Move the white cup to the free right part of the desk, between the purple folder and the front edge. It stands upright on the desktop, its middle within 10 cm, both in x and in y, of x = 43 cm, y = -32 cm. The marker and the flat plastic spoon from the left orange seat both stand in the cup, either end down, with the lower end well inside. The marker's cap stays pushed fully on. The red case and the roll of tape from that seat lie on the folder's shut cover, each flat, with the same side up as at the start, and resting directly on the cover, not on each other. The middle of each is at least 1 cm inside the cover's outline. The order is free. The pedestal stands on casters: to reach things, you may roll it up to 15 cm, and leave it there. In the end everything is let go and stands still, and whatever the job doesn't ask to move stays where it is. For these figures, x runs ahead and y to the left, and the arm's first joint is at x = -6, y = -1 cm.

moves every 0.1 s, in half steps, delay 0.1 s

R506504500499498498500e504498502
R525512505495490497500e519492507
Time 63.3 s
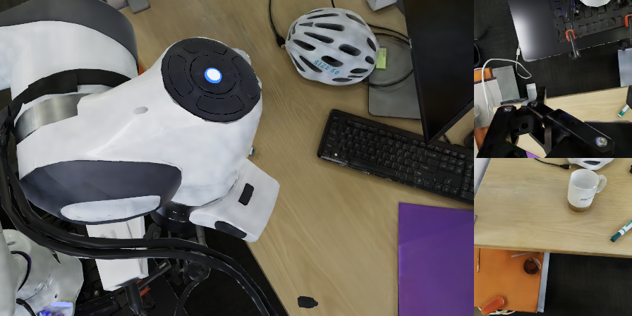C568 R474656289480597491465501594088e373591272

R553528510489478496500e540482516
R588546519481462493500e568472526
R618568530474446491500e595466539
R643588549469428492500e620462553
R658608570466414495500e640466567
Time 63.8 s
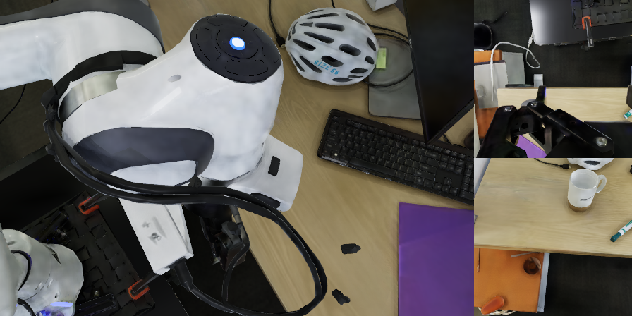C568 R489664294489597478445513583088e382588277

R665628596463400497500e657474581
R661650625464386502500e666486594
R646672657466374506500e671500606
R620692685469366513500e670518614
R579640638479404513500e624520586
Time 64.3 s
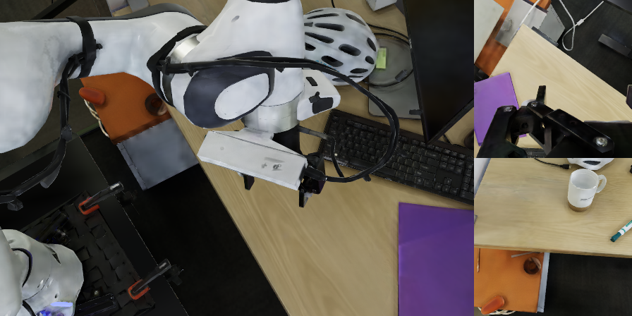C568 R515692318515590459406525522088e407585291

R553652653482400516500e617532589
R530666672486390517500e614546595
R497698704488372523500e614562608
R486654655492408518500e587552586
R455666653494408524500e584562588
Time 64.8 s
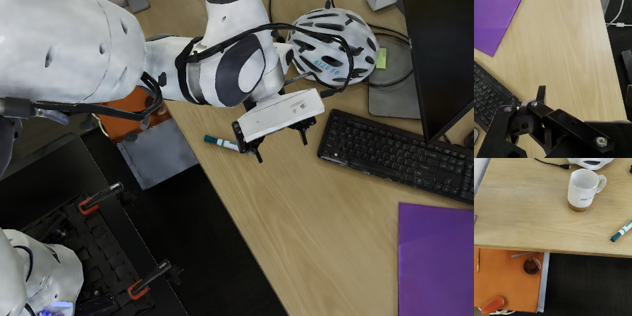C568 R515726350530590467412513455088e428592308

R434666653498404525500e577570586
R402676659501396528500e574578589
R379674647504402529500e567582587
R376654623505414527500e557578578
R398618593506432522500e542566561
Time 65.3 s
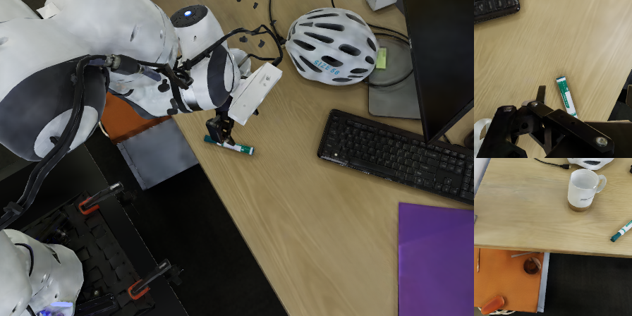C568 R494757375527595485451500413088e440603323

R439576564505452515500e530548540
R476536539504472507500e515528521
R501510526504484502500
R512496516504490499500
R512494514503494497500
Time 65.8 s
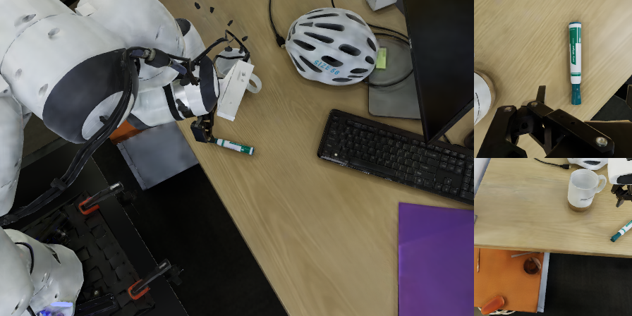C568 R485767382522597491468498405088e445610329

R511494509503496497500
R511496509
R508496506
R505498503
hold
